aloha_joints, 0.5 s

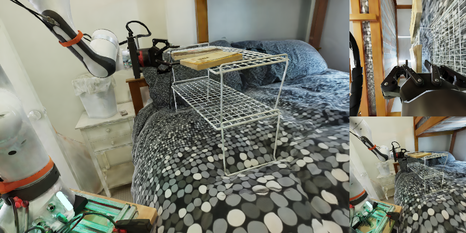R joints -28 -2 24 -140 -105 106 50, 524 -266 362, 29 -96 -3, 0 3 -100, 60. Camera -215 -561 475, 82 39 -43, 37 -92 -13
[-0.490, -0.036, 0.414, -2.437, -1.836, 1.852, 0.877, 0.69]

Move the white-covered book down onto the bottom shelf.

[-0.491, -0.034, 0.414, -2.435, -1.838, 1.853, 0.878, 0.23]
